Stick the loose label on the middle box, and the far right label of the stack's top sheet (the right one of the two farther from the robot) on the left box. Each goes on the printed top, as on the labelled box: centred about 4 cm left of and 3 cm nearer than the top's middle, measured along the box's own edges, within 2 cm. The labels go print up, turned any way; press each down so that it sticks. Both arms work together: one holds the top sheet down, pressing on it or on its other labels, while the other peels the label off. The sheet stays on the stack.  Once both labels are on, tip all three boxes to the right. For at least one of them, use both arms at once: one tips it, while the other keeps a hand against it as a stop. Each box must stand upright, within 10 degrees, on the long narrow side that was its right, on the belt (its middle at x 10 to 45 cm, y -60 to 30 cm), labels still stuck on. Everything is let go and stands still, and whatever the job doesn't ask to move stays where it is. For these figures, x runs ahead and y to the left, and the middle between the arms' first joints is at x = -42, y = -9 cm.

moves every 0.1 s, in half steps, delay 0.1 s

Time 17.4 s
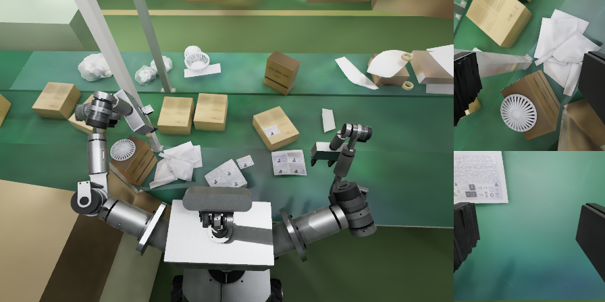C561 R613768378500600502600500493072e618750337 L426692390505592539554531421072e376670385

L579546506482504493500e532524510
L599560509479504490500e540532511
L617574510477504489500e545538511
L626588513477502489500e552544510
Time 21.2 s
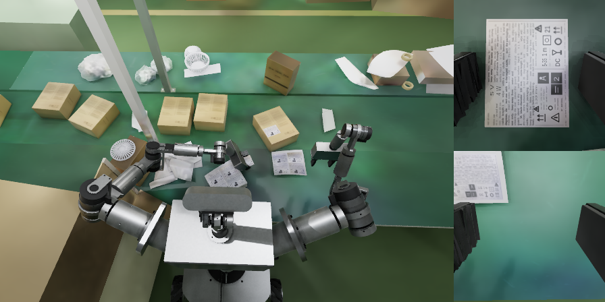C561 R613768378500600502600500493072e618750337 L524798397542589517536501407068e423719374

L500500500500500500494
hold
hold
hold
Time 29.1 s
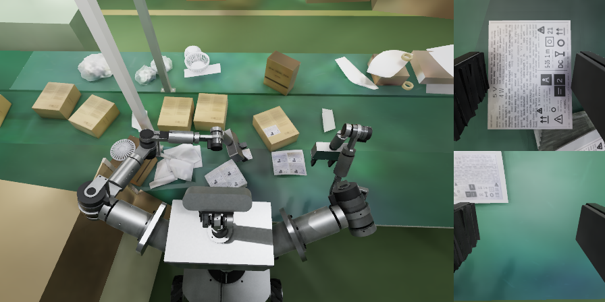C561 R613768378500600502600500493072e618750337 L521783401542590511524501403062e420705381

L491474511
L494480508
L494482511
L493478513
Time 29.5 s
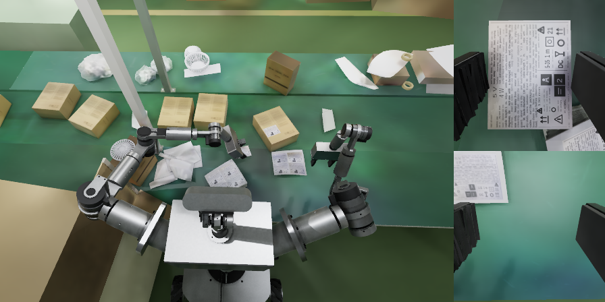C561 R613768378500600502600500493072e618750337 L519778403542590511524501403062e418703382

L491476514
L490476513
L493482510
L493486513
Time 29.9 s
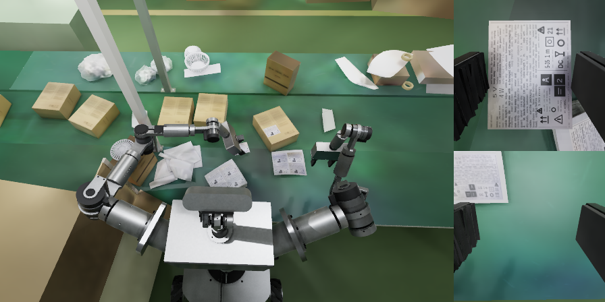C561 R613768378500600502600500493072e618750337 L517773406542590511524501403062e416700383

L490484516
L487480518
L489482517
L491488511
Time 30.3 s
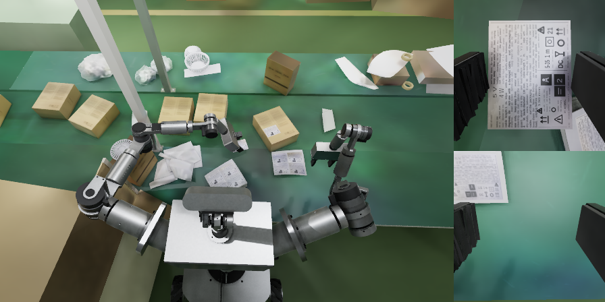C561 R613768378500600502600500493072e618750337 L515770409542590511523500403062e414699384

L494494508
L496496507
L496496507
L496496507
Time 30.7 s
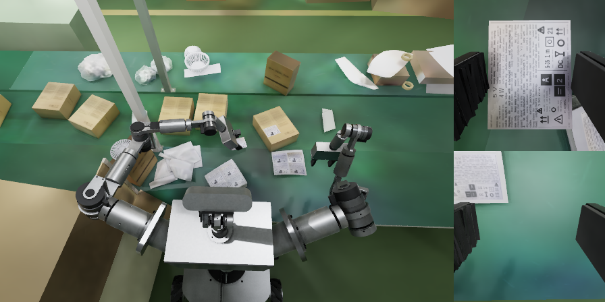C561 R613768378500600502600500493072e618750337 L514769411542590511524500403062e413698384

L496498504
L497498503
L499496504
L499496504
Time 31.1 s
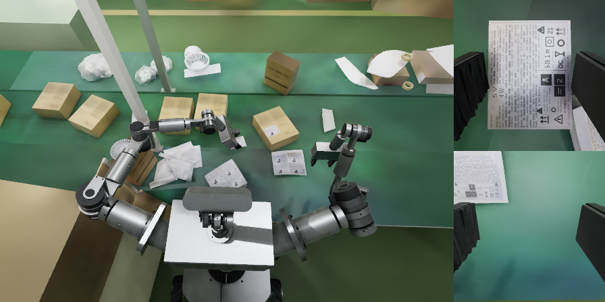C561 R613768378500600502600500493072e618750337 L513768412542590511524501403061e413698385

L496498504
L497498503
L499498504
L499498504
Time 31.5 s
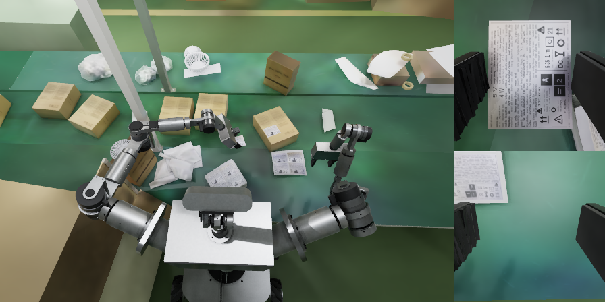C561 R613768378500600502600500493072e618750337 L512768412542590511524501403061e412697385

L497498503
L497498503
L499498504
L499498504
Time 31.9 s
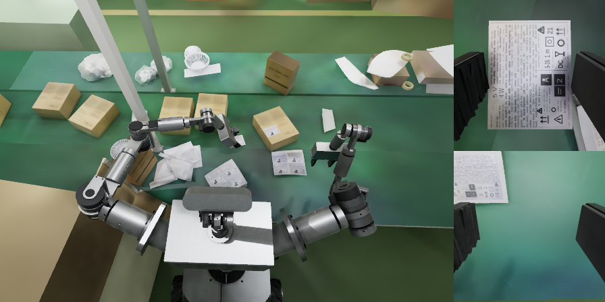C561 R613768378500600502600500493072e618750337 L512768413542590511524501403061e412697385

L497498503
hold
hold
hold
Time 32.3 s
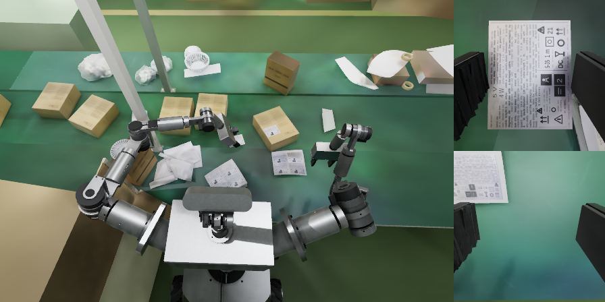C561 R613768378500600502600500493072e618750337 L511767414542590511524501403061e411697385

hold
L497502508500496500500e499496501
L484508530501486501500e497486503
L466514556501472504500e491474506
L446516585501458504500e490462507
L428514609503448503500e484454507
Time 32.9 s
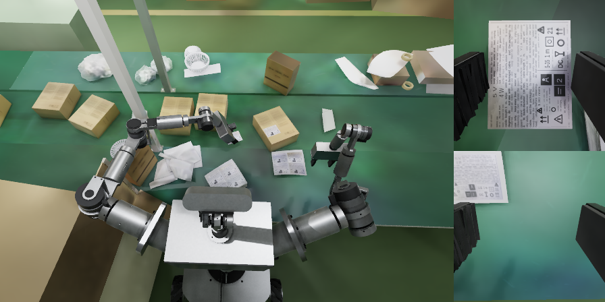C561 R613768378500600502600500493072e618750337 L506769422539590517539501408061e410693386

L411510623506444500500e482454507
L396504631507440499500e479454507
L389492630509440494500e480454503
L389482621510446493500e480458503
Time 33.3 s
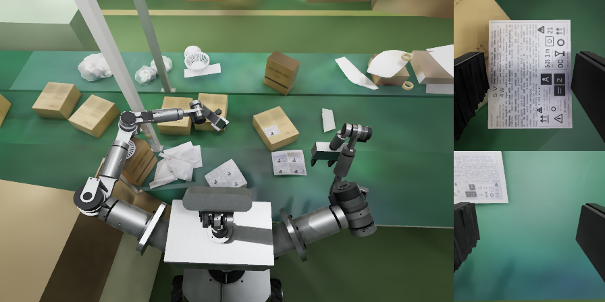C561 R613768378500600502600500493072e618750337 L487771449529589536575502434061e407684387

L396478606509452492500e482466501
L418482579507464493500e486476500
L452488545506480497500e494486500
L482494515503492500500e497494500
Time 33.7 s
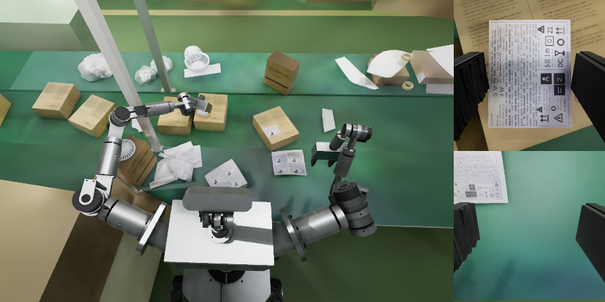C561 R613768378500600502600500493072e618750337 L467767470520585549593501462061e403677387

L497498503
hold
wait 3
L500508500
L500516500
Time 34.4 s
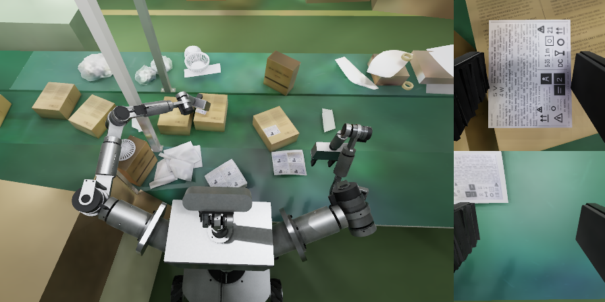C561 R613768378500600502600500493072e618750337 L467767470520585550593500463061e403677387

L500520500
L500522500
L501522501
L501524501
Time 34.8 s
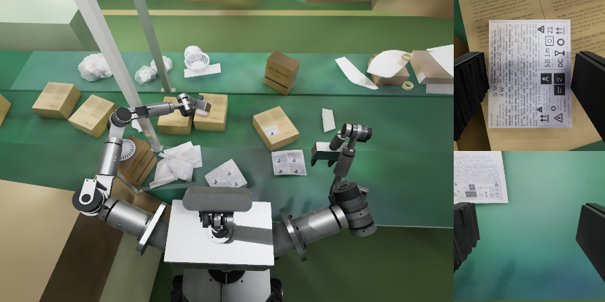C561 R613768378500600502600500493072e618750337 L467770470520584550593500463061e404679387

L500518500
L499510499
L500504500500500500512
L500502500499500499512
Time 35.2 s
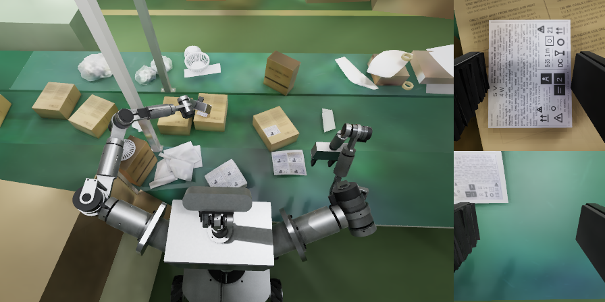C561 R613768378500600502600500493072e618750337 L467773470520584550593500463069e405681387

hold
hold
hold
hold
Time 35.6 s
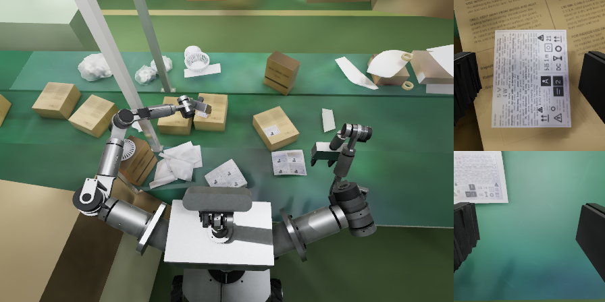C561 R613768378500600502600500493072e618750337 L467773470520585550593500463073e405681387

L501494504
L503486508
L506490511500500500482
L508496514500500500482
L506502511500500500476
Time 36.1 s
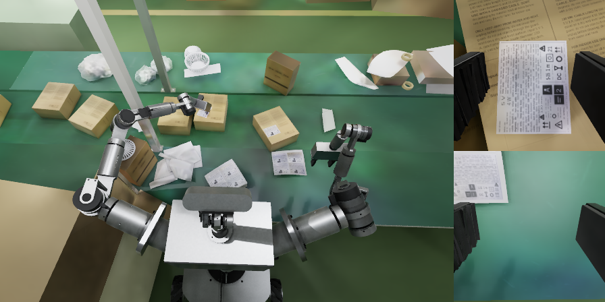C561 R613768378500600502600500493072e618750337 L467771473520584550593501463059e406682387

L503506506500500500480
L500510503500500500479
L501514501500500500483
L501516496500500500494
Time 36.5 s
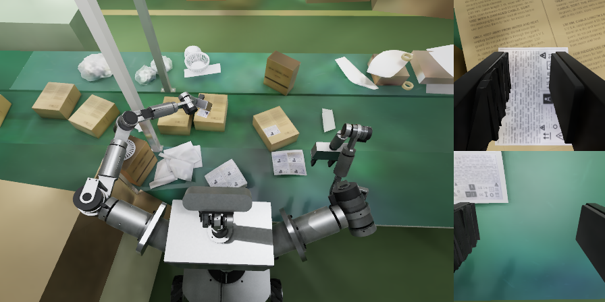C561 R613768378500600502600500493072e618750337 L468773474519584550593501463027e408684387

L499516493
L499514493
L499510493
L499506496
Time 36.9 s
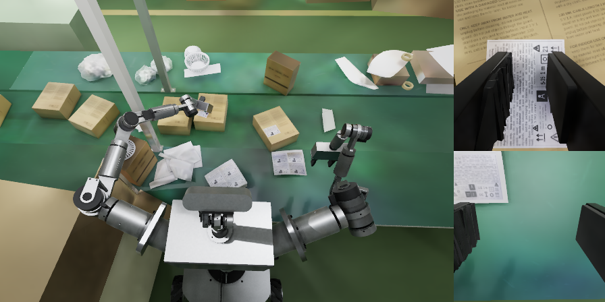C561 R613768378500600502600500493072e618750337 L469775473520584550593500462024e408685387

hold
hold
hold
L499492504
L500480511
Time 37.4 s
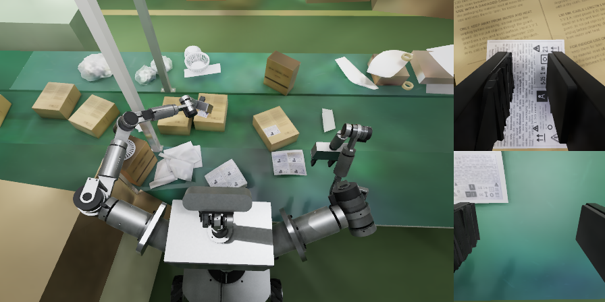C561 R613768378500600502600500493072e618750337 L469775473520584550593500462024e408684387

L501486507
L501486501500500500516
L500480500500500500516
L500476500500500500522
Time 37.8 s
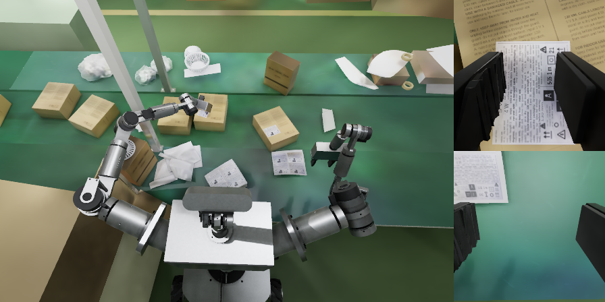C561 R613768378500600502600500493072e618750337 L468773473519585550593501462040e408683387

L500474500500500500518
L501474501501500499518
L501476501501500499515
L500488500
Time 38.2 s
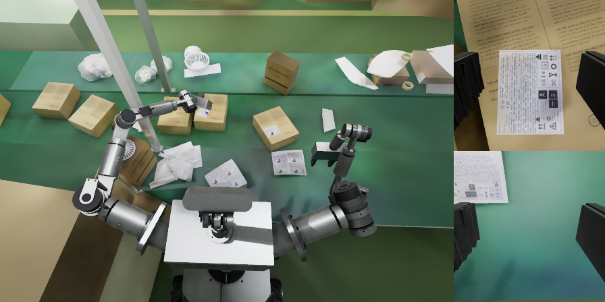C561 R613768378500600502600500493072e618750337 L468768473519585549593501463071e407681387

L500496500
hold
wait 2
R497502503501498499500e499502499
R489510514506488497500e497504494
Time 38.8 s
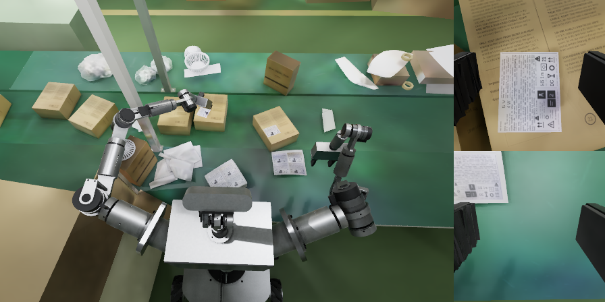C561 R613769378501600502600499493072e617751337 L468767473520585550593500463072e407680387

R476518530511478494500e496510487
R459526538517468494500e493514482
R438532545520458494500e489518475
R414536544523452497500e489518472
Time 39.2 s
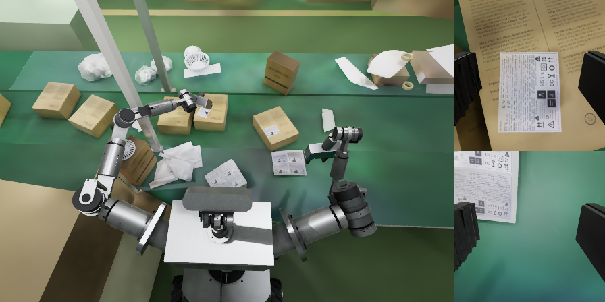C561 R604774387503599515599494516072e616753333 L468767473520585550593500463072e407680387

R388538541524446501500e489520466
R360538526524442507500e487520465
R340534507524442513500e489520460
R326530484523442517500e489518460
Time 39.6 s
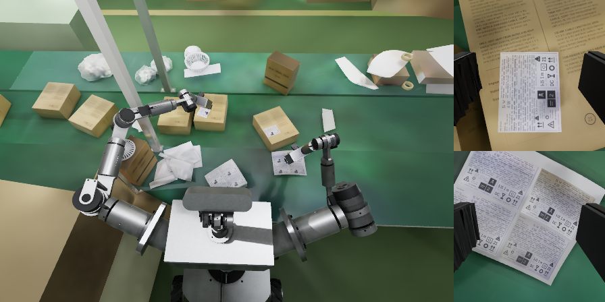C561 R574781394487593534583491555072e613757325 L468767473520585550593500463072e407680387

R313524460520444523500e487518459
R314514437517448526500e489516460
R328504420513452527500e490514465
R345494415510458527500e492510466
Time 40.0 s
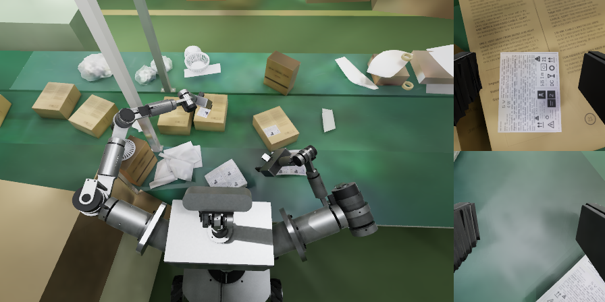C561 R535784382456583535556495583072e611761317 L468767473520585550593500463072e407680387

R367488412507466527500e493510470
R397486422504474524500e499506473
R427488438501482518500e497504480
R459492462501490510500e497502489
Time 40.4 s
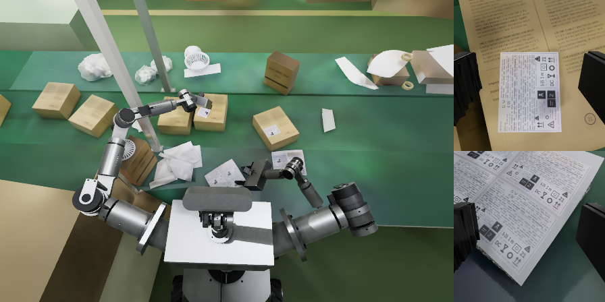C561 R511781366436572527539500592072e610762312 L468767473520585550593500463072e407680387

R486496486e497500497
hold
hold
hold
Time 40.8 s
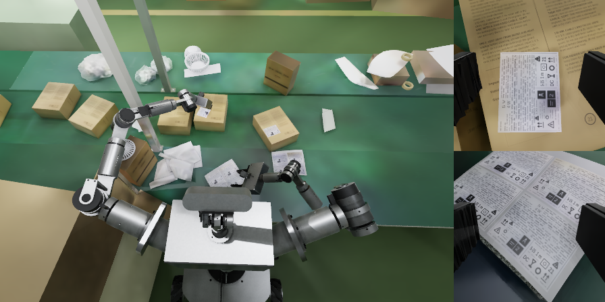C561 R509781364434571526537500593072e610763311 L468767473520585550593500463072e407679387

hold
L513500490499502501500e506500500
L545504463499510504500e517492497
L585508424500522506500e531478494
L611510384499532507500e542468489
L616516353497536511500e552462485
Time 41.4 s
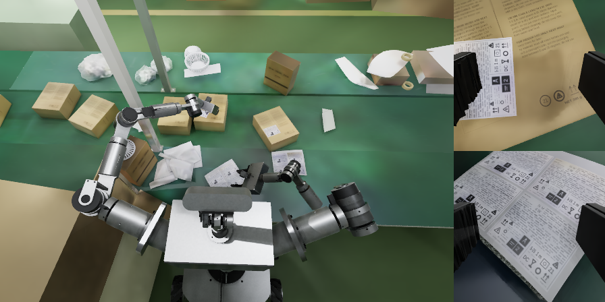C561 R509781364434571526537500593072e610763311 L481768461523586546588502453072e411676386

L609520329500540514500e561458479
L588528311500544517500e562456475
L556534309499542518500e561456470
L525536318499538518500e557458466
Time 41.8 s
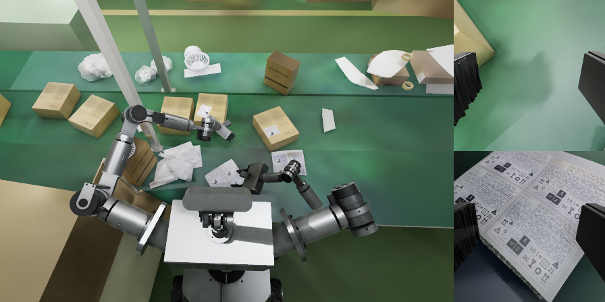C561 R509781364434571526537500593072e610763311 L503775419526589537567511427072e424667381

L496534337499534518500e550462468
L479530366500530517500e541468470
L475522404500522514500e531476475
L482512448499512507500e518486485
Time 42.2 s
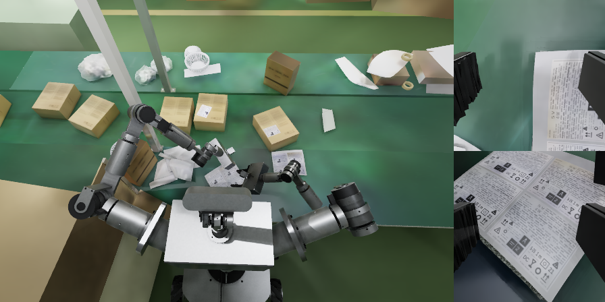C561 R509781364434571526537500593072e610763311 L500781389522593531548517414072e433660375

L493504482e506494494
hold
hold
hold
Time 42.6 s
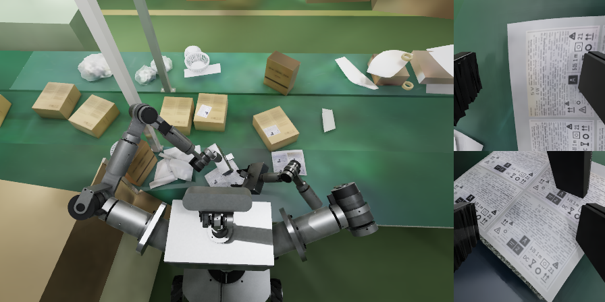C561 R509781364434571526537500593072e610763311 L499782387521593530546517413072e435659374

hold
R500506500500500500483
R499510501500500500482
R499512499500500500476
R499514499500502500480
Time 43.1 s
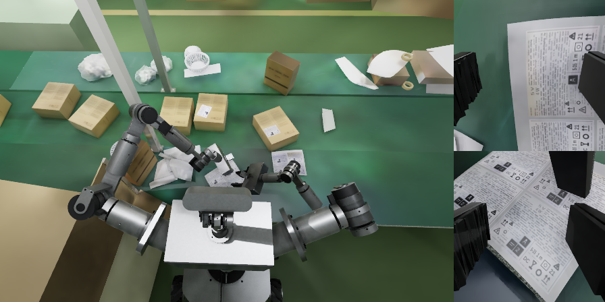C561 R509782364434570526537500593050e610763310 L499782387521593530546517413072e435659374

R499516499499502499476 L501506501
R497518497500502500480 L503510503
R499520499500502500475 L503514503
R499522499497500500479 L503518503
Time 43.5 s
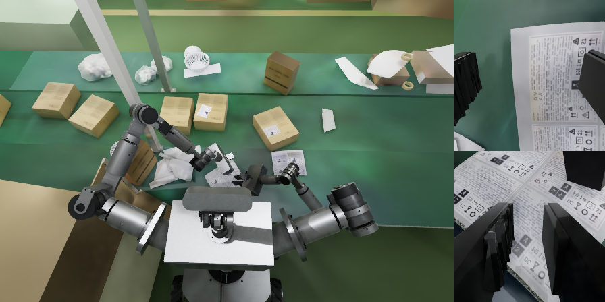C561 R508786364435571527539500592000e611763308 L500783388522593530546518413072e435660374

R501520499 L499518499
R506520497 L494518494
R506514497 L494514494
R506512497 L493510493
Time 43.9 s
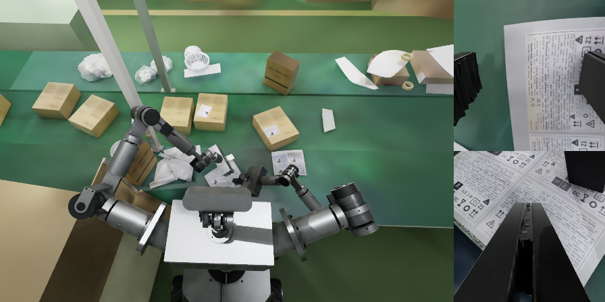C561 R508788364433569527538501592000e612763306 L500786388522593530546518413072e436662375

R504508499e500502486 L491504506
R503504497e496502487 L490500516
R501504499 L489498520
R503506500 L487498521
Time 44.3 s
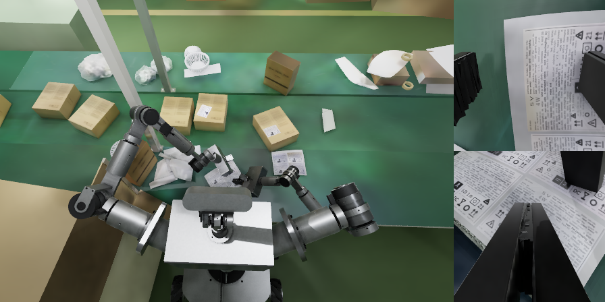C561 R508788364433569527538500593000e611763305 L498786389523593530545517413072e434663376

R501504499 L487496521e480506511
R501504499 L487496521e480506511
R503504500 L491500511
R504504499
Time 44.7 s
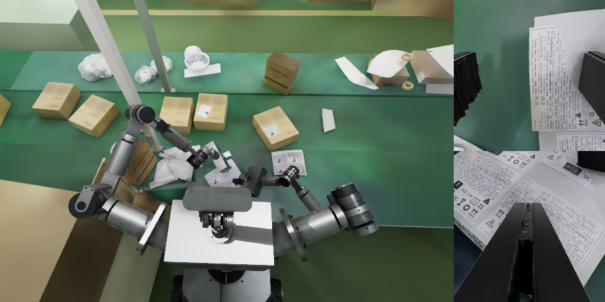C561 R508788364433569527538500593000e611763305 L496786393522593530546518413072e431663377

R503504497 L504492504
R501506499 L507484507
R503504500 L507482507
R503504500 L504484504
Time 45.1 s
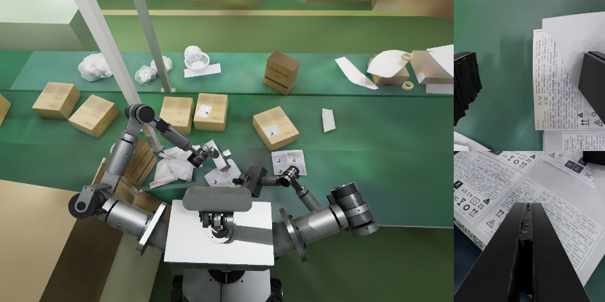C561 R508788364433569527538500593000e611763304 L496784394521593530546518413072e431662377

R501504499 L500486503
R501504499 L503492494
R503504500 L504498487497498500500
R503504500 L504500487496500499500
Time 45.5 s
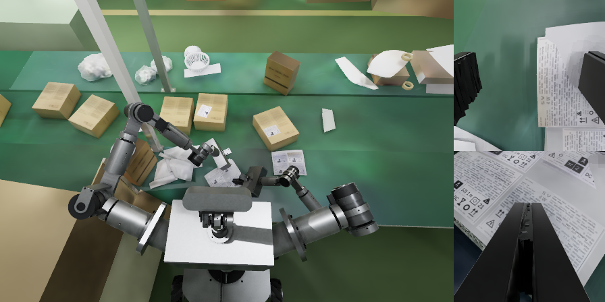C561 R508788364433569527538500593000e611763305 L496782394521593530546517413072e431660377

R501504499 L504500487e490508507
R501504499 L503502489497500497500
R503504500 L504502487
R503504500 L501500493497500500500
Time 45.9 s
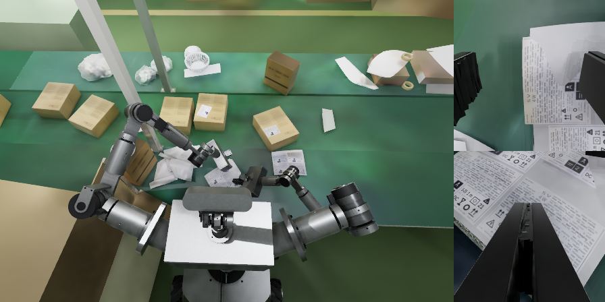C561 R508788364433569527538500593000e611763304 L498782391523593528546515413072e430661377

R501504499e494502489 L503500492
R501504499e494502489 L503500494499498499500
R503504497 L503502494
R503504500 L501502493499500499500
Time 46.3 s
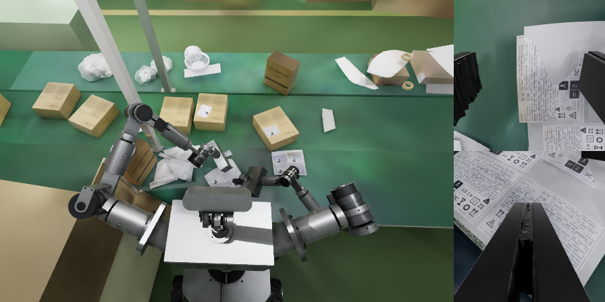C561 R508788364433569527538500593000e610763304 L498782390523594527547513413072e430661377

R503504500 L501500493
R503504497 L501500496497500500500
R501504499 L501500496
R503504500 L501500496
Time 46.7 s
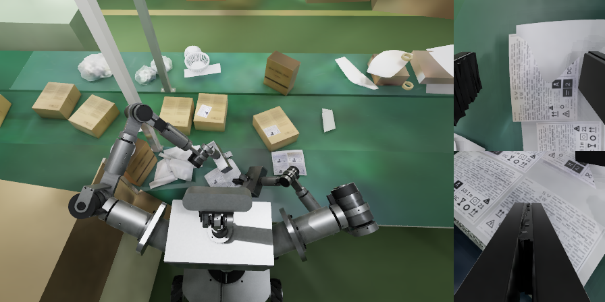C561 R508788364433569527538500593000e610763303 L498782389524594526547512412072e429661378

R501506499 L501502496
R501506499 L501502496499500499500e491508506
R503504500 L501500496e490508507
R503504500 L503500494
